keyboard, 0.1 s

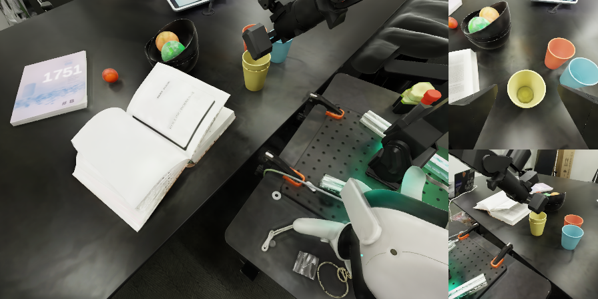R 83 320 518, -43 71 56, 79 -1 62, 85. Camera 478, -4 84 53, 100 5 0

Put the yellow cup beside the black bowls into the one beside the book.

> r2 s1
